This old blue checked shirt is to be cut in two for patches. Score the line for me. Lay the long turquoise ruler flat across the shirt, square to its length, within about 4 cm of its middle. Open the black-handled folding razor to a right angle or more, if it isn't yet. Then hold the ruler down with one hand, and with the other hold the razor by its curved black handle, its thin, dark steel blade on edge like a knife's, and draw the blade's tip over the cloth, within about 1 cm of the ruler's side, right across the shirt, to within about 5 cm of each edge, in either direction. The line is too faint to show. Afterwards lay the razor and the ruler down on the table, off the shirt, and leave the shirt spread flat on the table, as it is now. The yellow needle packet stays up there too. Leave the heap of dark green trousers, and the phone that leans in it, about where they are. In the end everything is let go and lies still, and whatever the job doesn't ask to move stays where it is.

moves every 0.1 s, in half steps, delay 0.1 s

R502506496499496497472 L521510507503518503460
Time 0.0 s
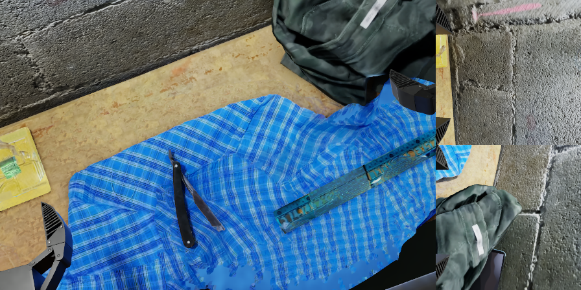C573 R566663336449561561578501563094e615646225 L436660281474527593596498528095e480638144

R504512491498492495472 L542520513506534507460
R509528482493482491476 L559538514504550510462e403488488
R514538476490476487489 L574544520507562514478e387496506
R520544473488474482500 L576546520507566516493
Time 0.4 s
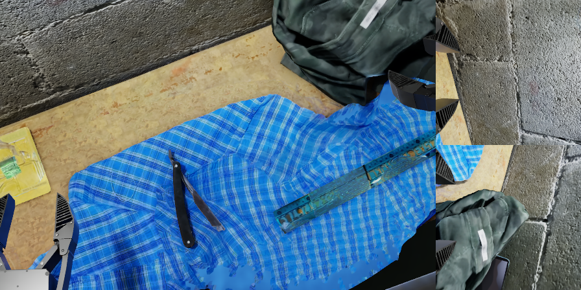C573 R566666333446565554571500570068e620643225 L447664284501521598600503498056e469637143

R518544471488472482500 L572546519507564516500
R516544472491470481500 L567540521508564518500
R518546473489470480500 L564540522507564520500
R516544472489470480500 L558536522507562525500
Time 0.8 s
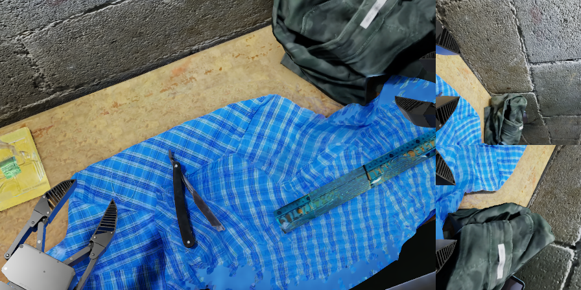C573 R569675328446575538555497584067e632634229 L463673288545519587586516452053e450640153

R517540475491470479500 L554536520506562526500
R515538474493470480500 L551532519508562529500
R514536476493470480500 L546530519507560531500
R514536476494468478500 L541528517508558534500
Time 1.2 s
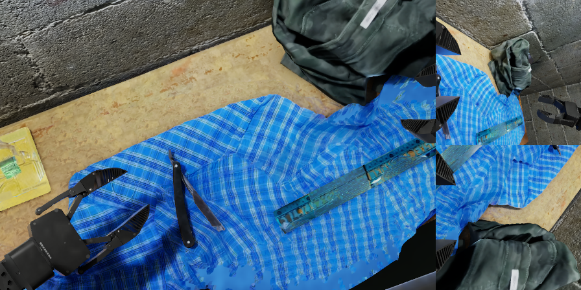C573 R572682323451584522534495594067e641625237 L476680290575528559551532420053e438644173

R513532479494468478500 L536524517509558536500
R511530479496470479500 L533520516508556538500
R512526481498470478500 L529518514509554541500
R510524480498470478500 L521516511510552543500
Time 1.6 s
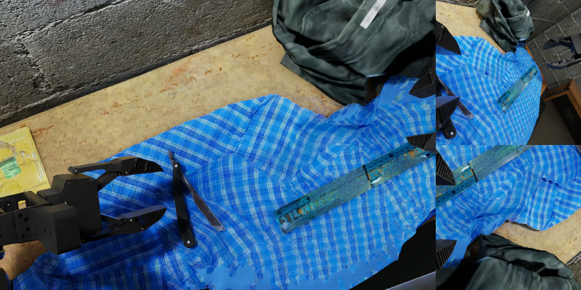C573 R575688319461592510512494599067e646616247 L483687291583548527503544410053e433645194

R509522484498470478500 L517514511510550543500
R508520486498468478500 L510510508511548546500
R506516490500468478500 L506510507513546547500
R506516490502470479500 L505508504514546549500
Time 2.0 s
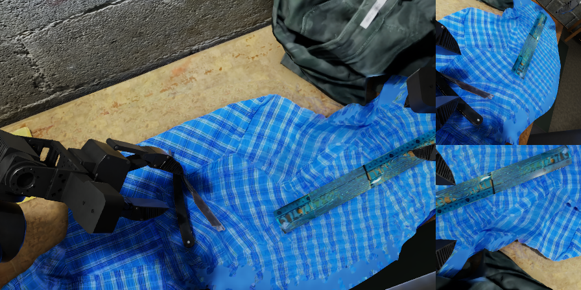C573 R576692316475597502488495599067e648607258 L485691292568573503457543421053e432642211

R507516488502470479500 L505506504516546550500
R506514490502470479500 L507504503517546548500
R506514492502470479500e485472552 L506506502514546549500
R504512491501474483500 L506506502513546548500e497464559
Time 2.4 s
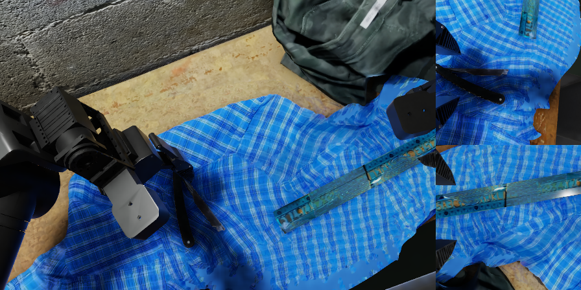C573 R578695314490599500467496594067e647600269 L485693292535593494421526445053e433638222

R503508493499478487500 L506506502513544547500e495458559
R502508496499486491500 L497506503511534537500
R499506497500492494500 L504504502507524525500
R499504497 L502502501503512514500
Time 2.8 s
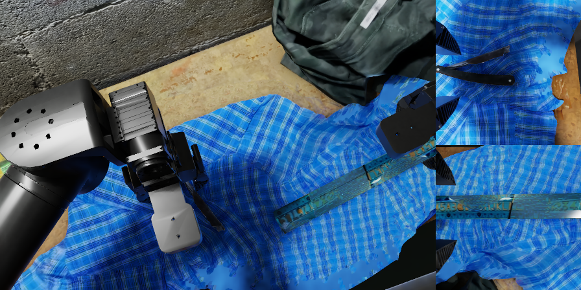C573 R579697313499600500454500589067e645601272 L485695292505600496405504470053e434633232

Le491484511
Le489484506
L493498501
hold
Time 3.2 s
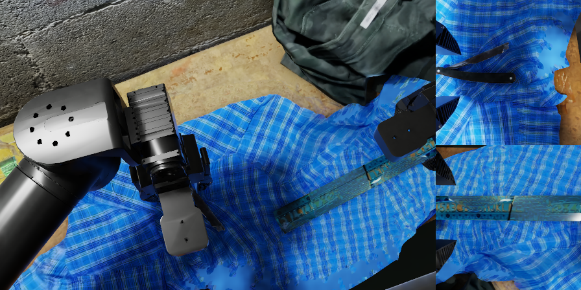C573 R579697313500600500453500588067e644602272 L486695292501600496404500473053e434631234

hold
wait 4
R503518497500500500495 L503516486501502498474
R507538494500500500495 L508532471501504498474
R510548491 L511548453499506502481
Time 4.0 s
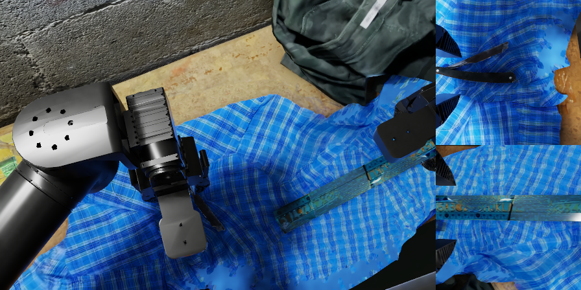C573 R579700313500600500453500588065e644604272 L486697291502600497403501474040e433631233

R509550493 L513554447500506500493e486506477
R507538494 L511546463e486496488
R503526497 L499534482
R501518503 L500524496
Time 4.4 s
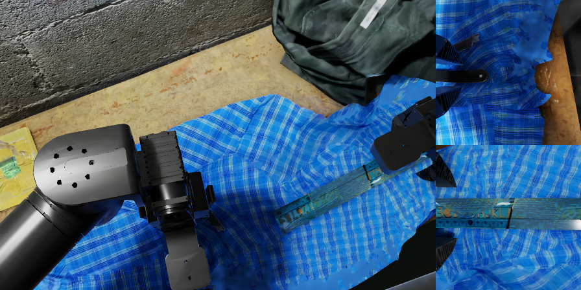C573 R581708311500600499453501588063e643608270 L488706283502600497403501477028e431633229

R499518502 L499526497
R499510502502500501460 L501518498497500501472
R500502500502500501460 L503508497497502501472
R501500498500500500460 L503502497500502500482
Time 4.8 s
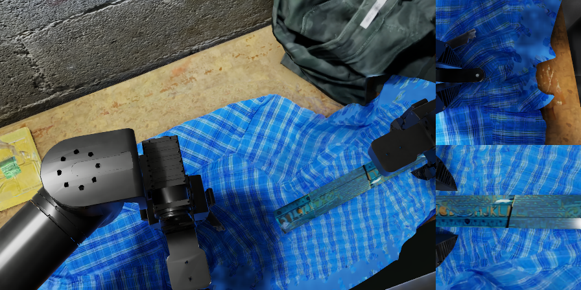C573 R580711312500600500453500588050e643611269 L488709283501600497403501477018e431633229

R503502497498500499460 L501502498500500500484
R503502499500500500460 L501502498500500500484
R503502499500502500460 L501502498500500500484
hold
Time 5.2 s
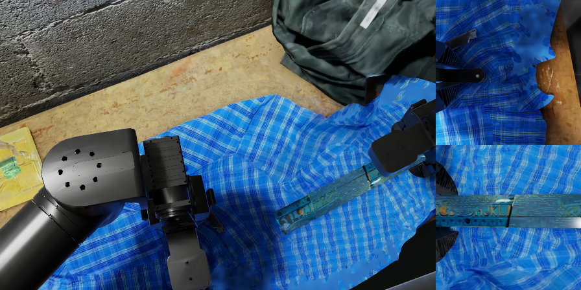C573 R580711312500600500453500588045e643610269 L488709283501600497403501477017e432633229

hold
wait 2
R489480495500494500490 L500484500
R479462493500490500490 L500468500
R427470489502466501490 L500452506493484495490
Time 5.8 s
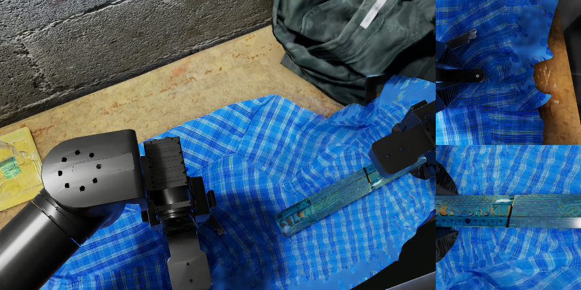C573 R580709311500600499451501587045e642611269 L488708282501600496403500478017e431633229

R381484484502446501490 L497442512487468490490
R355496475498438504490 L496454516484458487490
R357494489501436503490 L496468516482454486490e482482501
R362496504501434503490 L495476513480452485490e478480500
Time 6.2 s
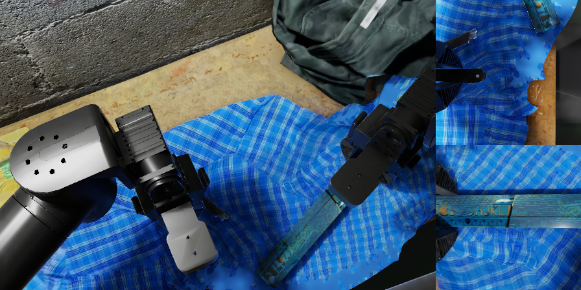C573 R557706306501600499422501562045e633622274 L489699283512598487411504455017e430632228

R366496516501430503490 L491472518480452485490
R374496533504430502490 L493462521480454481490
R379498541504430502490 L493456521481454477490
R394500541502438501490 L491446527483456473490e475482487
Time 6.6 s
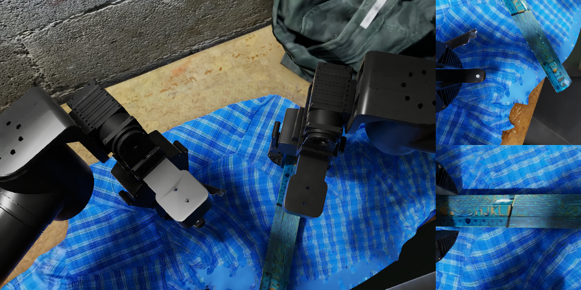C573 R531706308500600499401500515045e613632284 L489692286531593479432505426017e426630227

R403498540502444501490 L490438529484458470490e472478489
R433504531502460501490 L484426539487462469490
R457508521502476501490 L483418541489464463490
R483516510503490499490 L484414543491464459490
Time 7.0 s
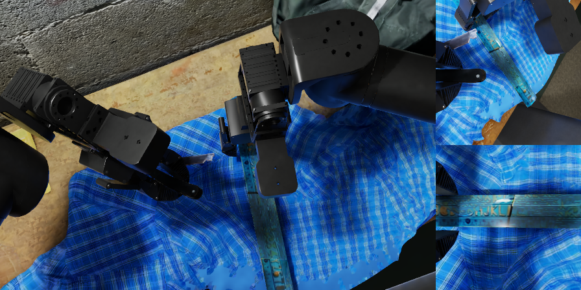C573 R514707314500600499402500480045e594632294 L488678291558579481458508409017e422628223

R491518505 L482412543491464459490
R497512503500500500514e497492507 L490420539490466461490
R497504501500498500512e499492508 L496430535488468461490
R498496504502498501510 L505450524488474467490
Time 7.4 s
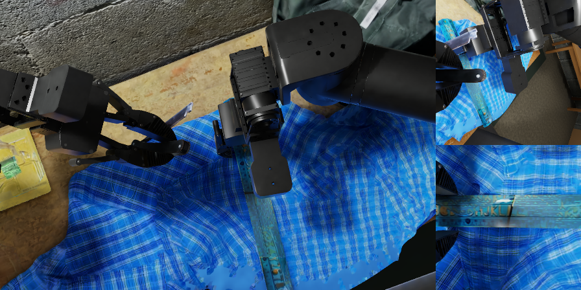C573 R513710314500600499403500477049e591631296 L486661299582557493485509402017e420628219

R500498504 L510466517487478473490e498506484
R498482504 L518476509485480474490
R498466504 L519482506484482476490
R501468492496500524460 L524488504486484477490
